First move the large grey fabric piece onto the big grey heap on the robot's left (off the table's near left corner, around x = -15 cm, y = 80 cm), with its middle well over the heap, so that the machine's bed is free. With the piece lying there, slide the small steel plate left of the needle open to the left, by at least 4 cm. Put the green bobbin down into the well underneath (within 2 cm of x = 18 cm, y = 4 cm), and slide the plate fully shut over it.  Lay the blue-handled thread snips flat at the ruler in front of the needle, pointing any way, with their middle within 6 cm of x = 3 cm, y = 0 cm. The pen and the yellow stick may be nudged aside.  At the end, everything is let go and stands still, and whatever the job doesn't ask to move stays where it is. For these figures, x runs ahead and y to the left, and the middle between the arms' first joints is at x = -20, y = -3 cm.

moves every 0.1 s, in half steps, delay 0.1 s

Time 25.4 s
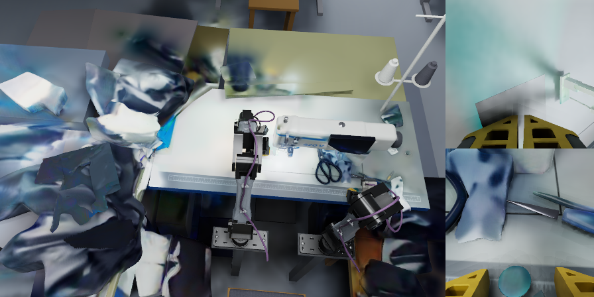C561 R636835389499554584600502500042 L549837430556583498582445484000

R488502499 L494518501
R490504498 L494518501
R492502497 L493518499504498505500
R495502498 L491518500502498505500
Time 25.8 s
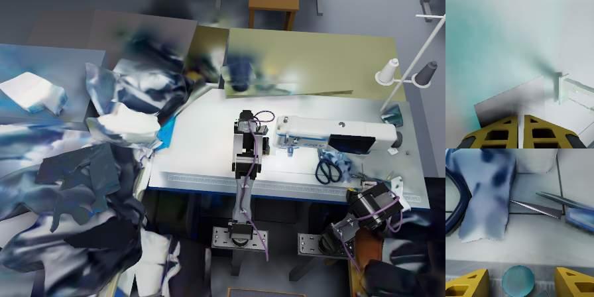C561 R635835389498554584600504501042 L550837430556583498581444484000

R497502497 L491518500502498505500
L491518500502498505500
L491518500502498505500
L491518500502500505500
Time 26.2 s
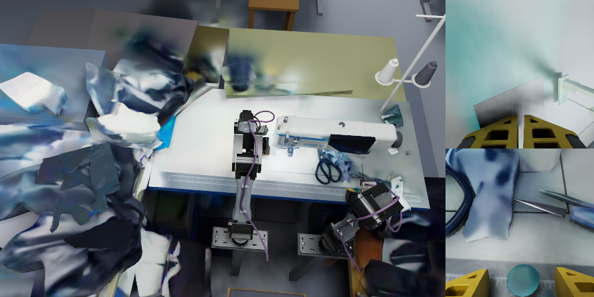C561 R635835389497554584600505501042 L550837430557582498581444485000

R500500500499500498495 L478518501502500505505
R500500500501500497495 L466518502502500505500
R500500500501500497490 L452518502502500505500
R500500500501500497490 L442518502502500505500
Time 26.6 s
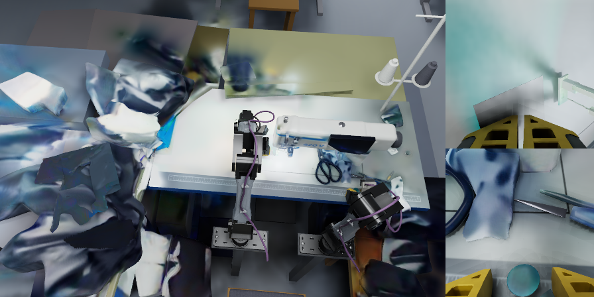C561 R635835389497554584600505501034 L549837431557582499581444484000

R500500500501500497490 L433518502501500506500
R500500500501500497490 L432518500501500508500
R517458508511500480490 L433518497500502509500
R532416517520500462490 L431518498498502510500
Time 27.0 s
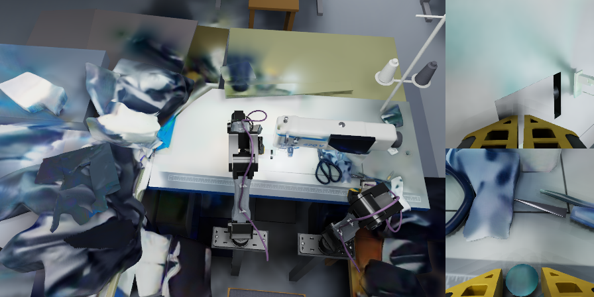C561 R635835389497553584600504501021 L543837432558581502580443483000

R535404519523500459490 L429518499495502509500
R529414516520500462495 L429518497496502511500
R480440520507502486495 L431518498496504511500
R439448530497506503495 L433518497498504510500
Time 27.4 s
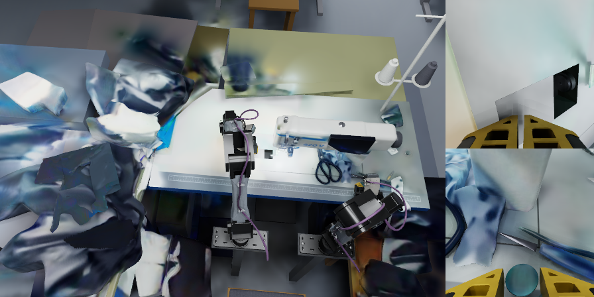C561 R638823391505545589599486501021 L536837433559581502580442484000

R392448538490510518505 L446518496498504510500
R374458532482522532500 L458518495499504512500
R368486520479532540500 L469494494497504512500
R374508508476542544500 L471468493497502512500
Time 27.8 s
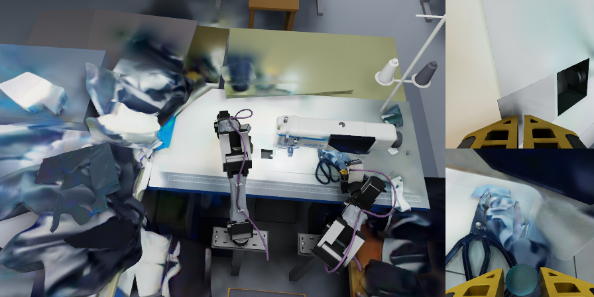C561 R617810400496542591598484512021 L532837433559581502580442483000

R385548499471554533500 L440440494496502511500
R396574494468560521500 L413416493496500506500
R408558500481566511500 L385406497
R420530512497572503500 L376412488
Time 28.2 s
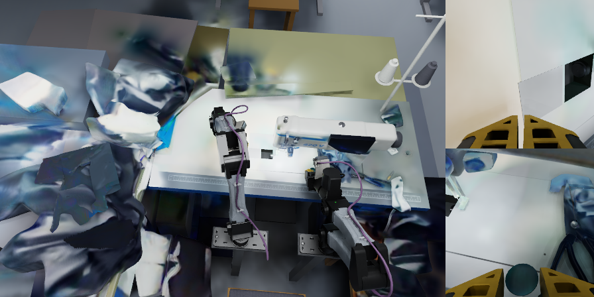C561 R582822399488562578599500515021 L521830436555583503583446484000

R413474541524572500500 L401432474494506501500
R396436566544568506500 L430454466488510499500
R391438584550566504500 L469478461486510498500
R395460584545564497500 L491486465487508495500
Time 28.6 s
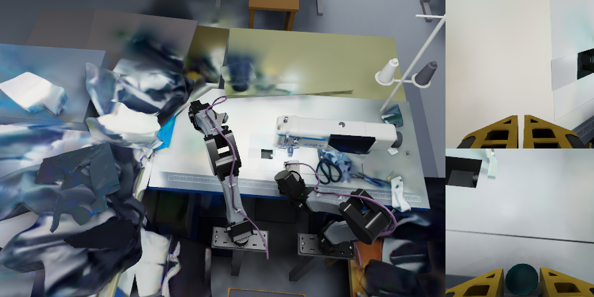C561 R560826402506563578600494497021 L507823436553584505584448483000

R420478584538562487500 L498488472489506496500
R441486579533556481500 L497488479492504497500
R476486559527546477500 L496488482492504497500
R495486542522538477500 L495488485493502499500
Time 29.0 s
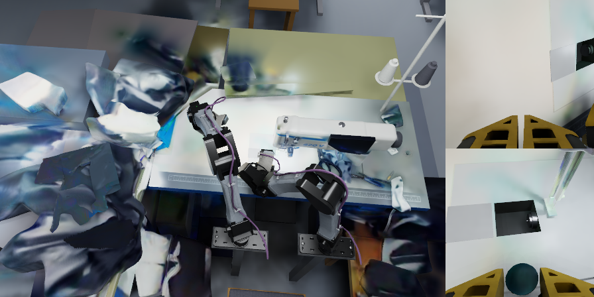C561 R541828417524554580597493475021 L507822434554584502583447482000

R514480518519528478500 L494490487
R522478505516520482500 L495492489
R526476499514514483500 L497494493
R522474501513510485500 L498496496
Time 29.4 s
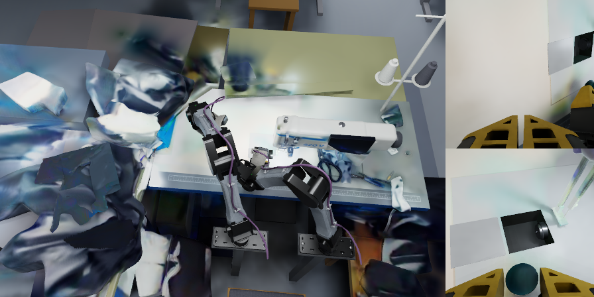C561 R541829419533552579594490468021 L507821433555584499583446483000

R517476503514510487500
R515476504514510487500
R513476505513508490500
R511482504511506491500
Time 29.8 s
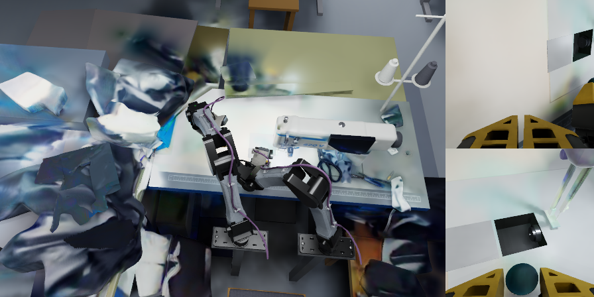C561 R541827419536549580593488465021 L507821432555584499582446484000

R510488502507504492500
R507492501505502496500
R503496501
hold
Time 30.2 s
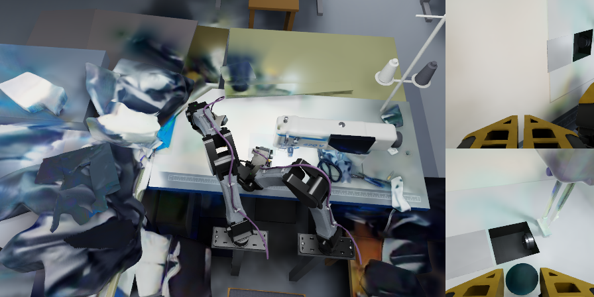C561 R543826419539545581592486463021 L507821432555584499582446484000

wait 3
R497510523
R497518543
R496528565
R497530580
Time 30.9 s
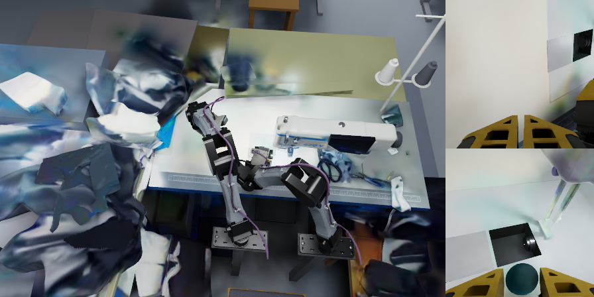C561 R543828422540544580592484463021 L507821432555584499582446484000

R497524571
R495520553501494506500
R495518537501494506500
R497520532499494507500
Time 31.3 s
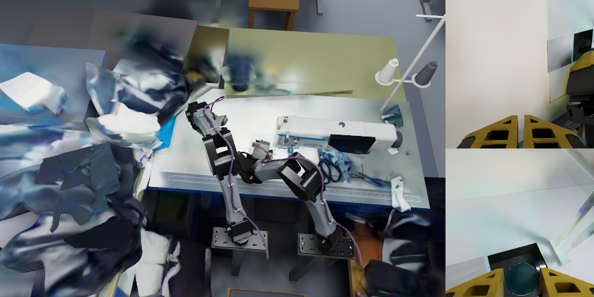C561 R545831430542543580591484462021 L507821432555584499582446484000

R500520524499494507500
R499516518499494507500
R496512511498494505500
R496514506495494504500
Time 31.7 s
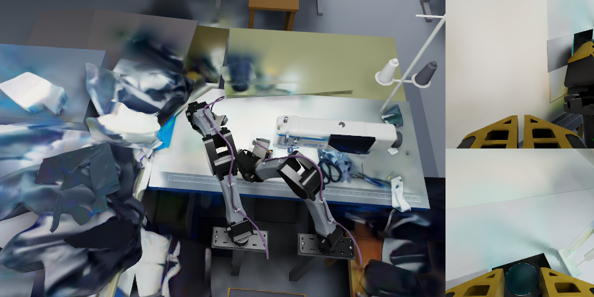C561 R545832433541542581591485462021 L507821432555584499582446484000

R499516503495496504500
R499516503495496504500
R501514502495496504500
R503512501
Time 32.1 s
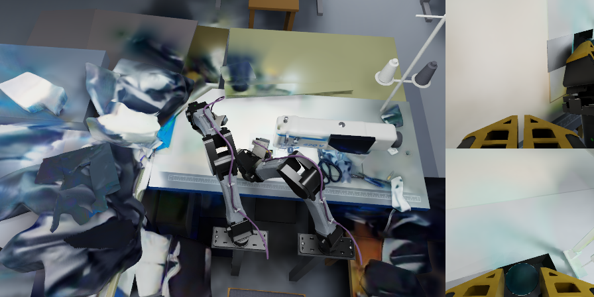C561 R544832433539543581592486463021 L507821432555584499582446484000

R501508502
hold
hold
hold
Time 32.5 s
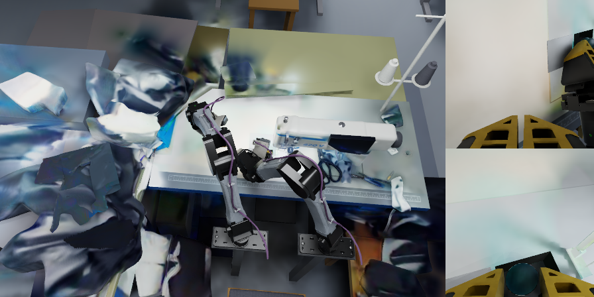C561 R545834433538545581593486465021 L506821432555584499583446484000

hold
hold
R500498500502502499518
R500498500502502499518
R500498500502502499512
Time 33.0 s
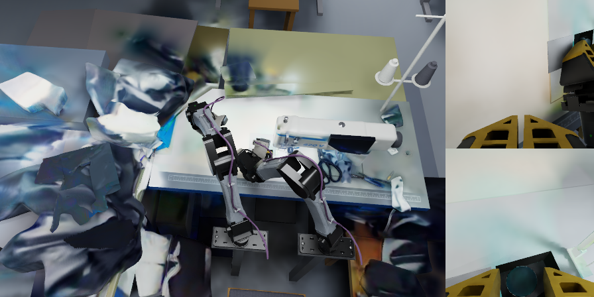C561 R545834433538545581592486465038 L506821433555584499583446483000

hold
R500496500
R500494500
R488442488508500507500
R479388477516500517500
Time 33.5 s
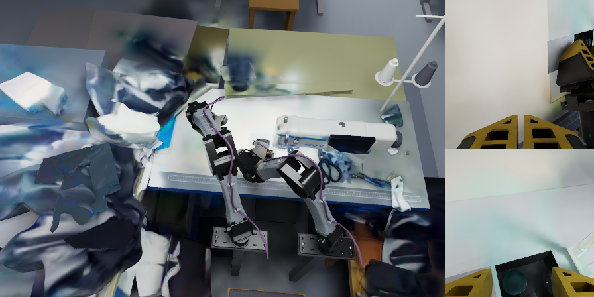C561 R545834433538545581592486465038 L506821433555584499583446483000

R482374436512490527500
R486370396507480536500
R534410375497468532500
R568454377489458525500
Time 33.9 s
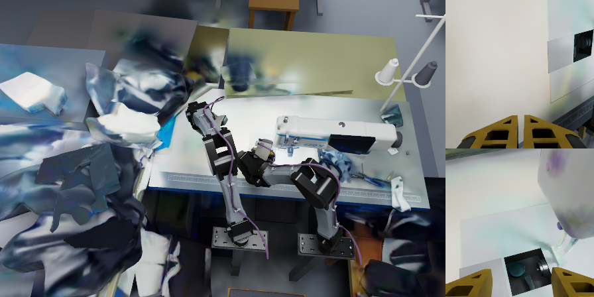C561 R544816420525545586596501472038 L506821433555584499583446483000

R601484393485452515495
R606484413491446513495
R608478438493444510492
R607478450497438503495
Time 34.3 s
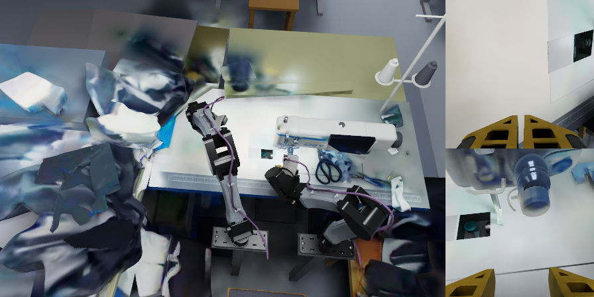C561 R569815402508553584599504488031 L506821433555584499583446483000

R609482464494434492500 L522506499
R610500462488426479500 L541514499
R604538453469418479500 L565520499
R589568445454406486500 L586522505
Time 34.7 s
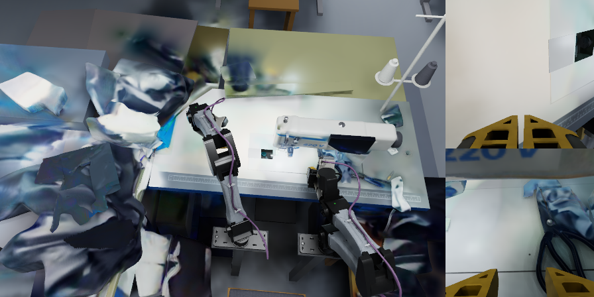C561 R600811399505554584600499495029 L509823431554584498583446486000

R573558448456398496500 L596524509
R577510466477396504500 L595524512505500498500
R582474487497396499500 L580518517507498497500
R597464496506398493500 L567514518507496497500
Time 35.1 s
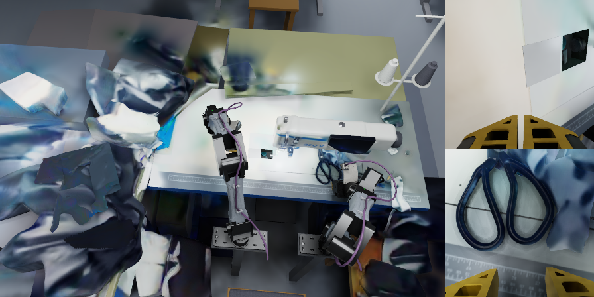C561 R620823392483579559597503523029 L523828430553585496583447484000

R604474502502400484500 L543504518507496497500
R597486502495404480500 L527498516506498495500
R579494506489408476500 L517494514506498495500
R575500501482414471500 L516494510506500495500
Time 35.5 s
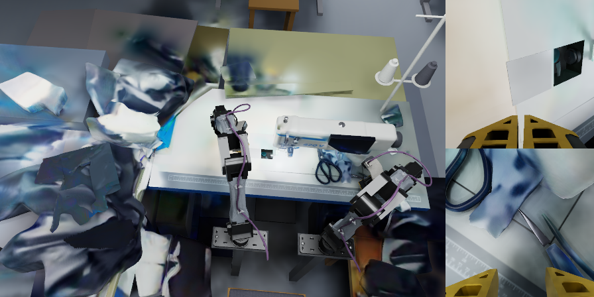C561 R645822395473585545580494560029 L526829431553585498584448485000

R565504497481426471500 L517494508504502494500
R559506495478436475500 L516494506504502494500
R537504490482450484500 L515494504502502495500
R522500490485460491500 L512496503
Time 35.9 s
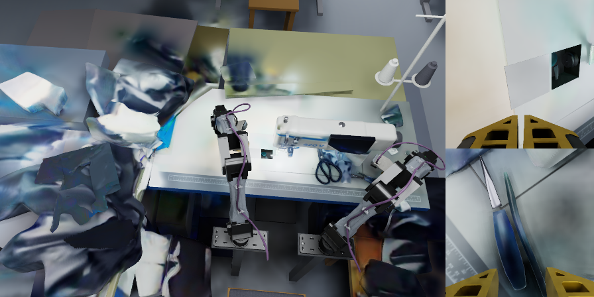C561 R661824398479594528557488582029 L527829432554584499583447485000

R498496486491474500500 L508498503
R483494488494484505500
R475492489498490510500
R475490494499492512500
